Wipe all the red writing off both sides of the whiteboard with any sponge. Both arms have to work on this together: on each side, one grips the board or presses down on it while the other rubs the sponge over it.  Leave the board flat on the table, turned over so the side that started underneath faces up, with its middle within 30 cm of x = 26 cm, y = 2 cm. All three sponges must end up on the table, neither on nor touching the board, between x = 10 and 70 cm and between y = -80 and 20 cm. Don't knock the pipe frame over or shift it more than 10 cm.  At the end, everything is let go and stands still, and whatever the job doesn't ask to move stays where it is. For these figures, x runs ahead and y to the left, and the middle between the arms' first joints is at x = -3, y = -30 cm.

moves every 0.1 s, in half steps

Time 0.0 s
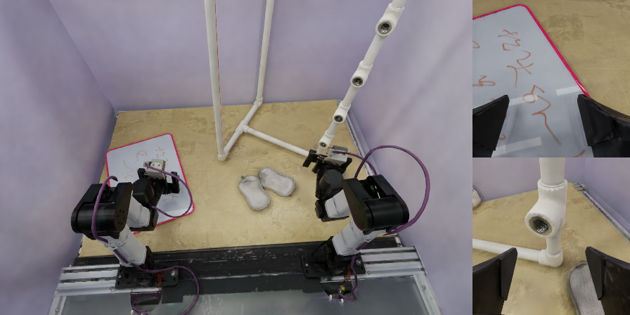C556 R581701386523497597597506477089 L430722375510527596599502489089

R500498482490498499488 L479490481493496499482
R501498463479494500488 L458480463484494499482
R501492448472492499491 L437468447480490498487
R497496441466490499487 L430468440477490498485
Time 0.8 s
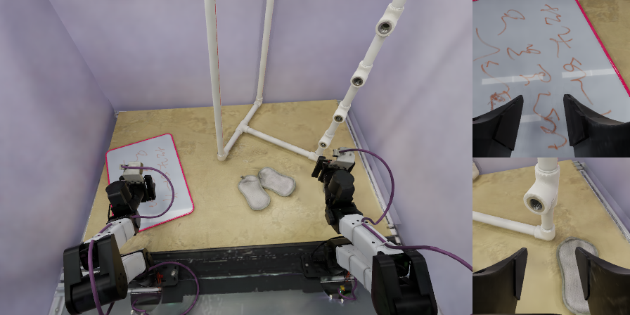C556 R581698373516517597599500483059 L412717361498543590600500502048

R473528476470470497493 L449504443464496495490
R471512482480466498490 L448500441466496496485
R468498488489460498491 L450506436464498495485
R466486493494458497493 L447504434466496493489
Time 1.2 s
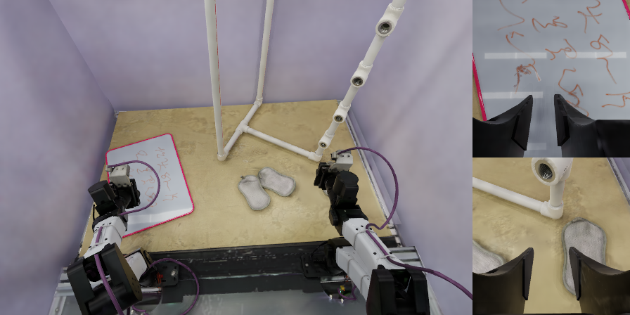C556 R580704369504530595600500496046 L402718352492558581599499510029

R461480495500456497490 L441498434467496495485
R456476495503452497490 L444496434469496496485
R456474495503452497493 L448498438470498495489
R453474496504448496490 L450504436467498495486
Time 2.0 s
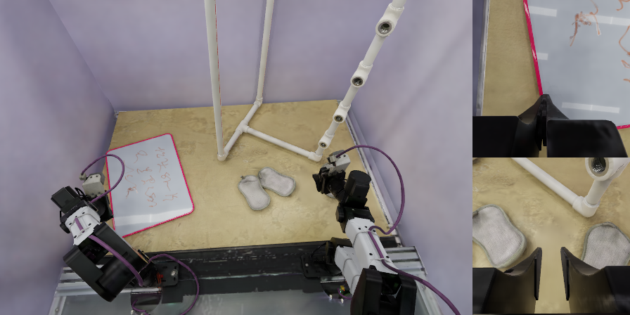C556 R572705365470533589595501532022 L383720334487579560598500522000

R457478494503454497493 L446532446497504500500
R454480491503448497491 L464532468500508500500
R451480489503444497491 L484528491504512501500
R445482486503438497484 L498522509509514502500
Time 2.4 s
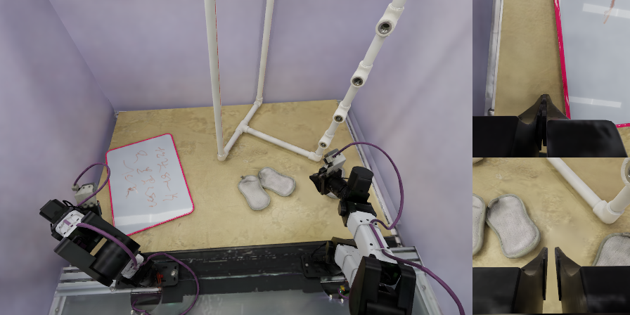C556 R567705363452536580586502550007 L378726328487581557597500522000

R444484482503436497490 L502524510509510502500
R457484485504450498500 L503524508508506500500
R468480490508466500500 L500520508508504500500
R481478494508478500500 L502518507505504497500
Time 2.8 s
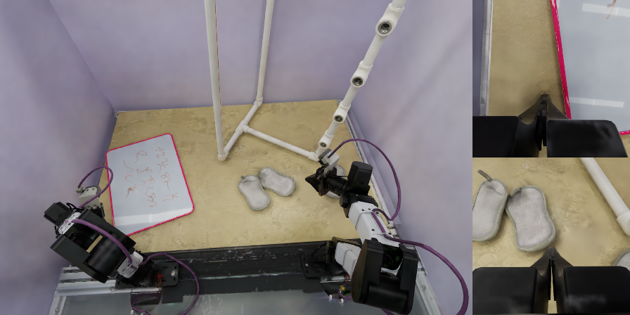C556 R562706361438538569575503566000 L378730328487581558598501521000

R486478498507486501500 L506516503
R490478502507490501500 L512518495500502494500
R492478503507492501500 L519522488497502492500
R493480505506494500500 L536524487495500485500
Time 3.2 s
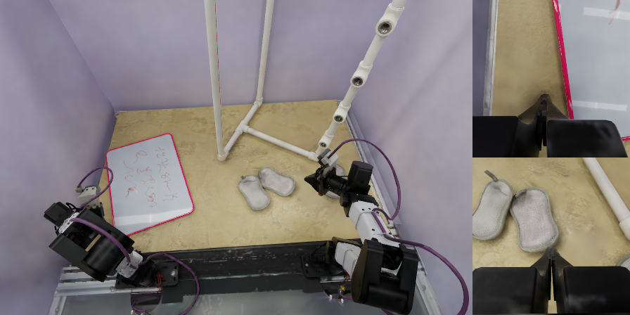C556 R561705361435536567572502569000 L377730329487579559598502520000

R497486503 L550528486495500482500
R497494500 L573530485494498476500
L594534485494496471500
L614536484491492468500
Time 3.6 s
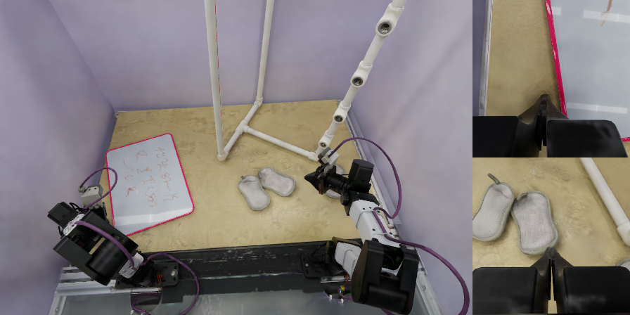C556 R561704362434535566571501570000 L380730330486578561598502520000

L623538479488486465500
L620538473485482468500
L616536469486478471500
L609536468483476474500
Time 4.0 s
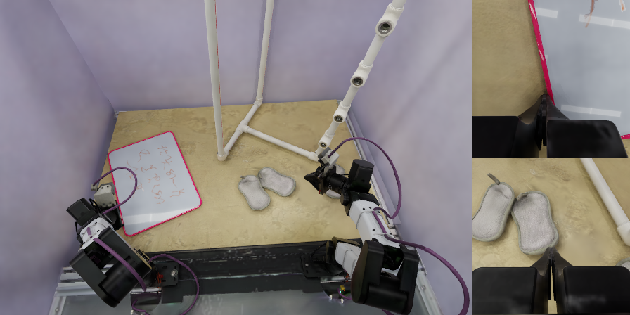C556 R561704362434535566571501570000 L391730332485577562597500524000

L604536467482474476500
L598534472483472477500
L589532472483472480500
L584530475485470481500
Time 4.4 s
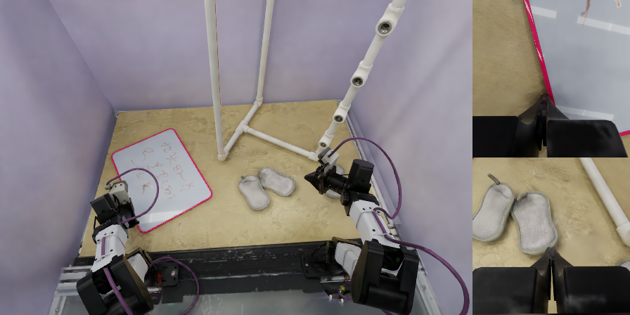C556 R561703362434535567571501570000 L403730334482577561596499530000

L575528479485468484500
L573524485488466487500
L569520489489466488500
L560518492491466489500
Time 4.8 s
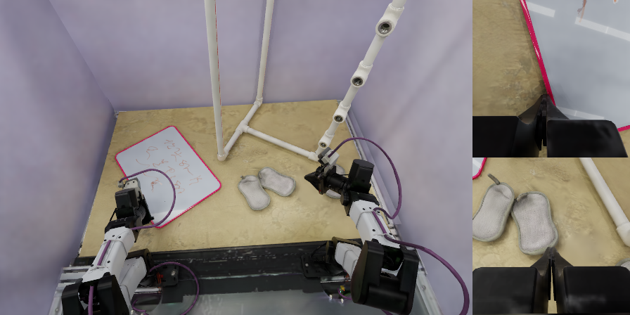C556 R561703362434535567571501570000 L415730337479577560593497536000

L548516494492466491500
L535510497494468492500
L525510493492474491500
L524510492494480489500
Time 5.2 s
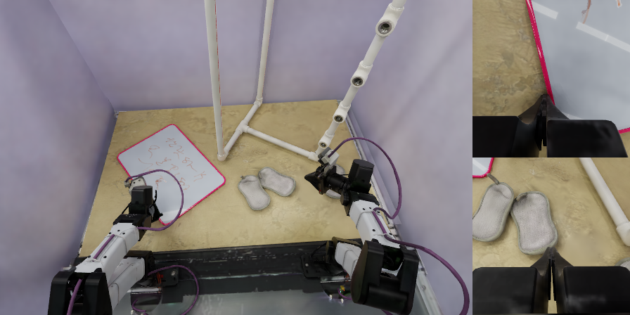C556 R561703362434535567572501570000 L419730338473577558588496547000

L524510494494484489500
L528508496494488492500
L530508497494490492500
L530508497494492492500
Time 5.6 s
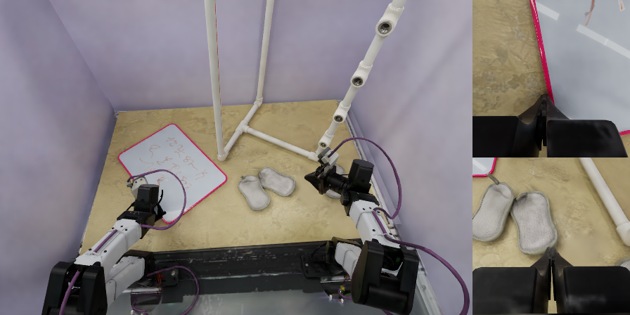C556 R561703362435536567572501570000 L422730339470577557586495551000

L527506497495492490500
L527506497495492490500
L524506494494494492500
L519506493494496492500
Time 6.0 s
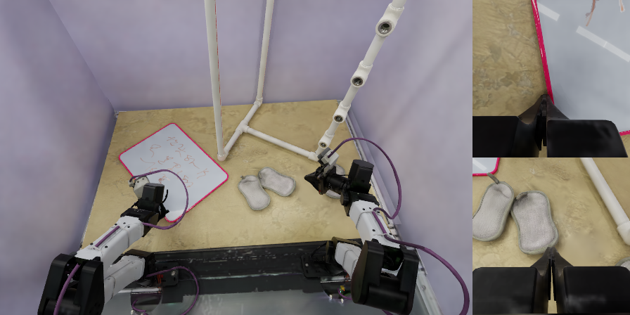C556 R561704361434536567572501570000 L424730340469577556584495554000

L515506492494498492500
L512508489492498491500
L512510489491500492500
L512510489491500492500
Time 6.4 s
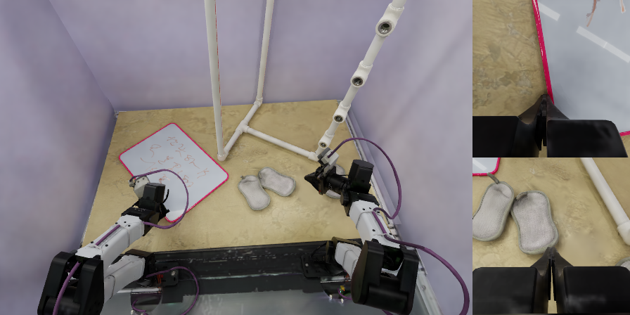C556 R561704361434536567572501570000 L424730340468577556584495555000

L512510489491500492500
L514508491494500492500
L501488501499498499500
L489470509504494504500
L492460506502496504500
L497450506501498501500
L532430515503498500514
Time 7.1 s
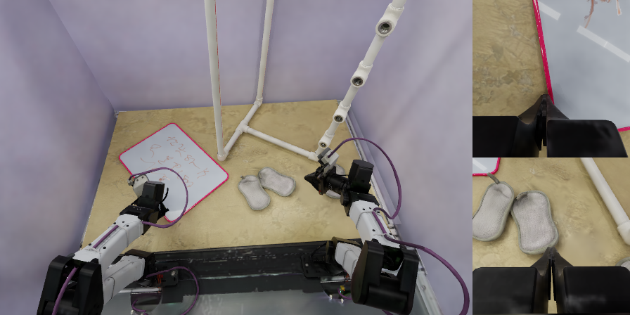C556 R561704361434536567572501570000 L424727340469577556584495554000

L564418522501498501514
L585428525500498500531
L581446521500492500519
L562466512500486503513
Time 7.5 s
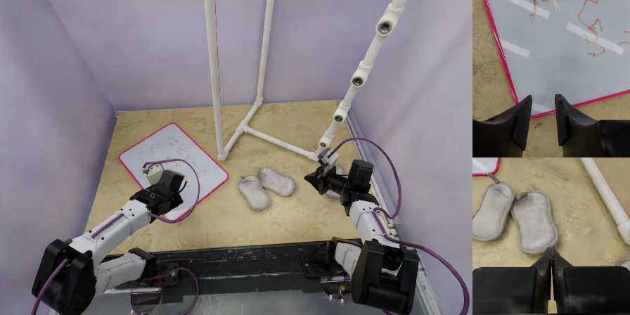C556 R561704361434536567572501570000 L440717345475578558587492548031

L557474514503486503521
L562470521506488503520
L567468527508488500515
L570468530508488500518
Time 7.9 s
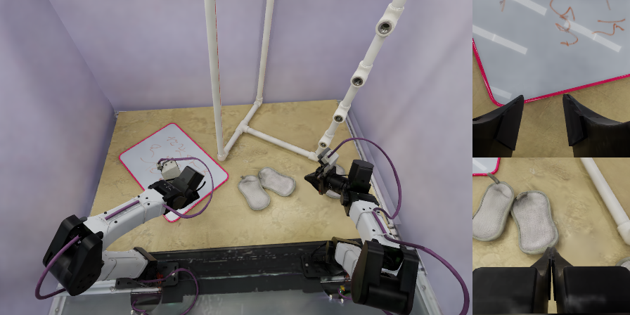C556 R561704361434536567572501570000 L453715347476578558587491549054

L571470531511488499518
L570472530510490501512
L570474530510490501518
L570476533510490501517
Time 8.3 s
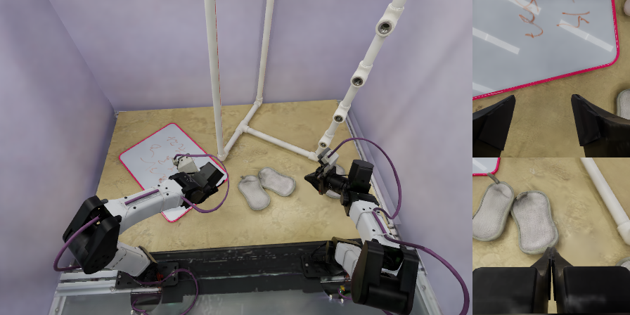C556 R561704361434536567572501570000 L467713351478577559586488549079

L570476533510492501512
L570480533510492501505
L571482531510494501500
L571482531510494504500
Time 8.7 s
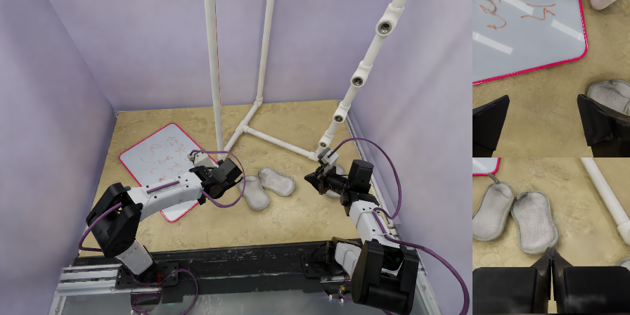C556 R561704361434536567572501570000 L480713356480577561586484548089

L573486533510494504500
L573488533510494504500
L570488533510494504500
L568490532510494504500
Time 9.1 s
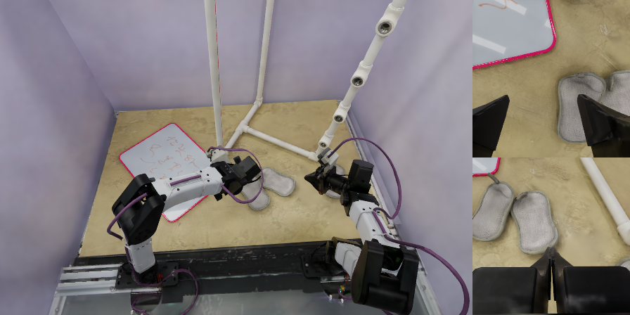C556 R561704361435536567572501570000 L495713360481576563586482548089

L570490533510494504500
L568492532510494504500
L570494530509494505500
L567496530509494505500
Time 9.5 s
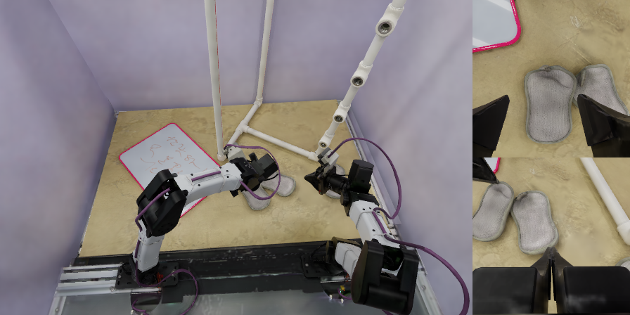C556 R561704361435536567572501570000 L509714365483575564585478547089

L563494529509496505500
L538494521507496507500
L527492518507496507500
L521490516506496508500
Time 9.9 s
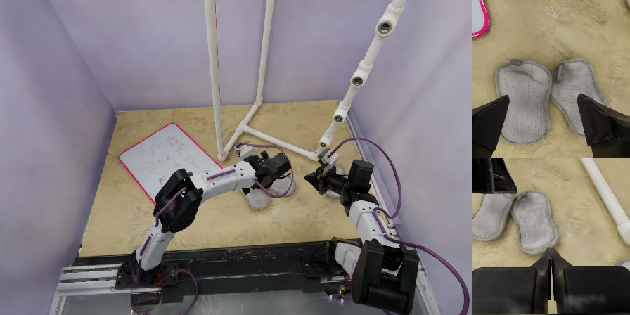C556 R561704361435536567572501570000 L518715367484574565585477547089

L524488518507496507500
L521492516507496507500
L512494511506496508500
L506492508506496508500
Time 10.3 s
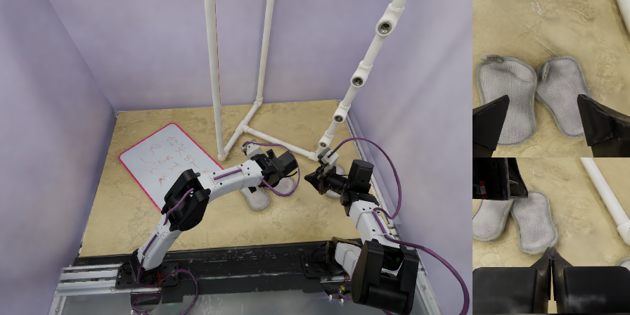C556 R561704361435536567572501570000 L524716369485574566585476546089

L505490510506496508500
L503490511506496508500
L503490511506496508500
L502492510506496508500
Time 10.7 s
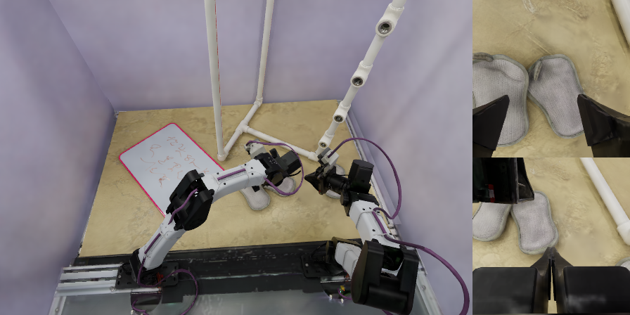C556 R561704361435536567572501570000 L527716370485574566585475546089

L496492507506496508500
L493490505506496508500
L489488503506496508500
L489486506506496508500
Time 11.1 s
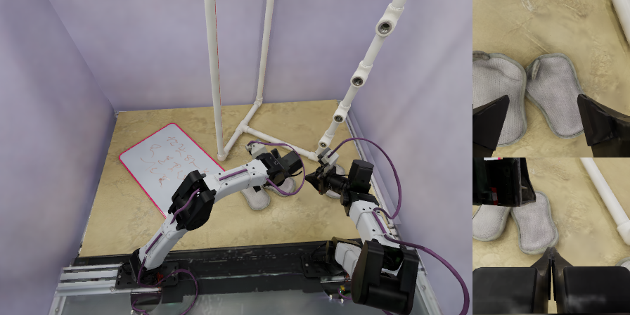C556 R561704361435536567572501570000 L527716370485574566585476546089

L489488506506496508500
L489488506506496508500
L489492506505496507500
L490496502503498505500
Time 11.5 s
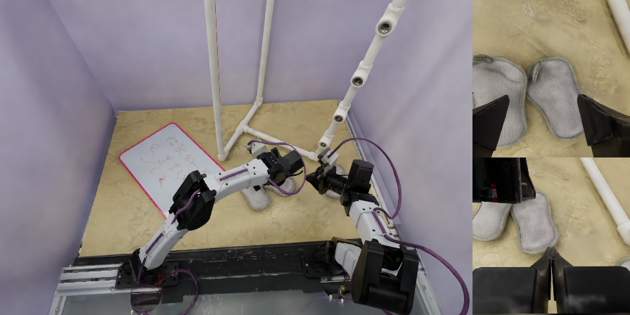C556 R561704361435536567572501570000 L526715371482572567585477547089

L494498500
hold
hold
hold
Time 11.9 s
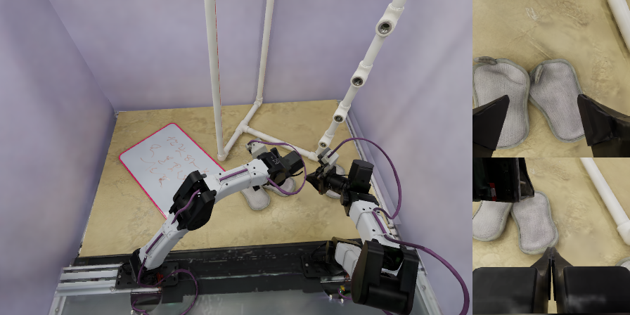C556 R561704361435536567572501570000 L526715371481571568585478547089

hold
L508502491501494499500
L513504482501488499500
L512516484500488500500
L503530484499492501500
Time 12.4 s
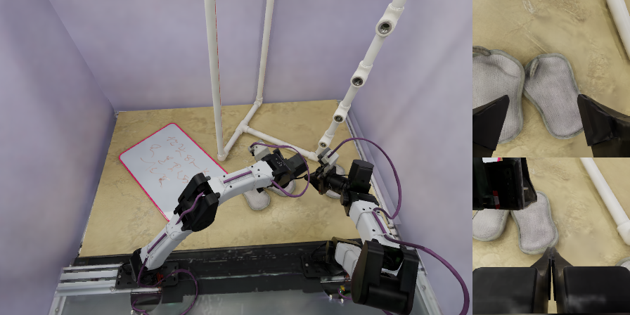C556 R561704361435536567572501570000 L529716369480571568583476550089

L491540492
L487540499
L489552498496498502500
L491558495494498500500
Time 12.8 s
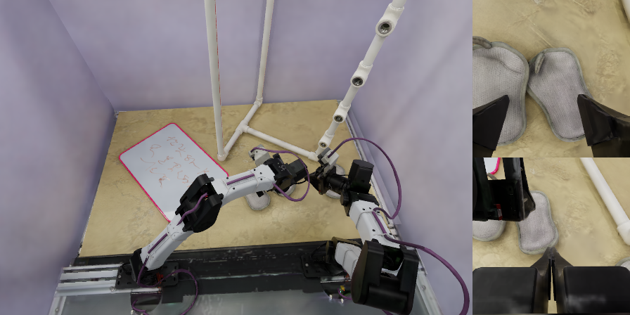C556 R561704361435536567572501570000 L528720368478571567583478551089

L493554493493498502500
L494548492492498500500
L469540478490500505500
L443538465488500511500
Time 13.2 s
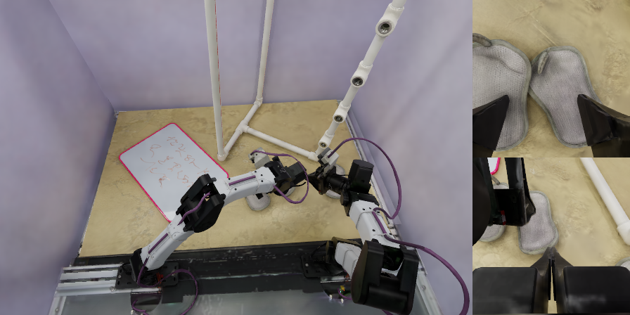C556 R561704361435536567572501570000 L528723367478570568583477551089

L428536455486500509500
L418536448482500511500
L431538454481500512500
L447538461481502512500
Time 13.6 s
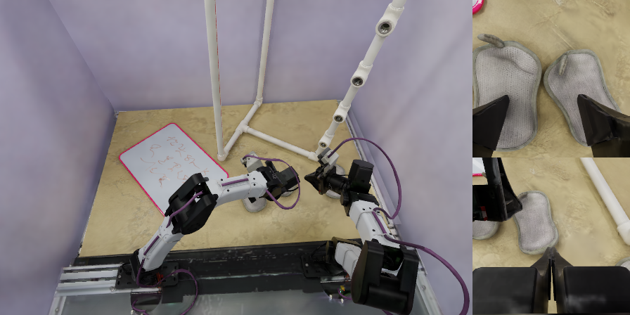C556 R561704361435536567572501570000 L521723364478569568583477551089

L470528476485502508500
L476522482488500505500
L484500488492500500500
L491476495496500496500
L481462488
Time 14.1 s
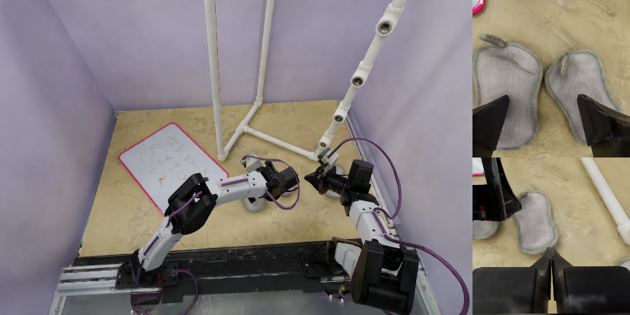C556 R561704361435536567572501570000 L521723364478569568583477551089

L469448481497500495500
L453452469498500493500
L446458465501500490500
L451468467501500487500
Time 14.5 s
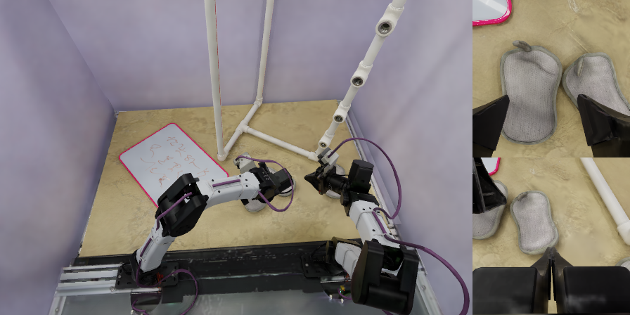C556 R561704361435536567572501570000 L513720360476570568583479551089

L473476482502500486500
L484482488502500486500
L487486488502500486500
L481486486502500489500
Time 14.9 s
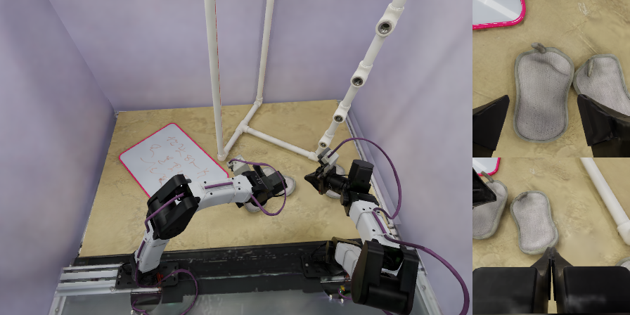C556 R561704361435536567572501570000 L509720357477570568583477551089

L484480485504500487500
L487478488502500486500
L489480488502500486500
L488482487502500489500
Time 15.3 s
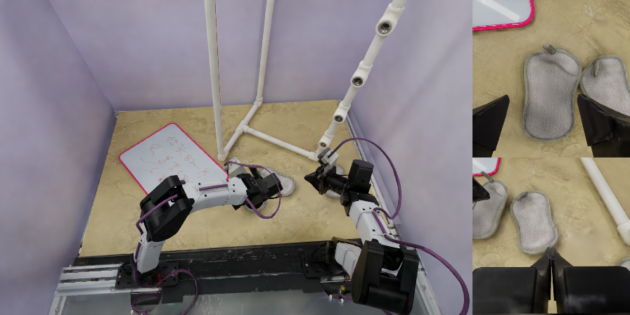C556 R561704361435536567572501570000 L507719356478569569582475551089

L489484488502500489500
L494484489501500490500
L498484493501500490500
L501482496501500490500
